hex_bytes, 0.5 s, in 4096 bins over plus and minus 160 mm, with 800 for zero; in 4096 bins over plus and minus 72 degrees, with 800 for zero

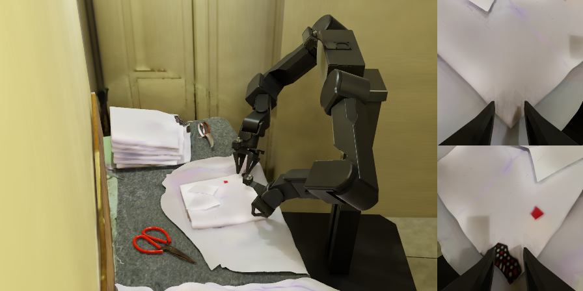R 86 1211 1531, -23 80 -55, -84 13 53, 33. L 125 1210 1332, -39 85 35, 52 -11 85, 34. Base. Camera 1251, 0 58 81, 100 0 0

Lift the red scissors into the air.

7D18108007F87E080CA7E8008477F87EB7FD801A73800800800
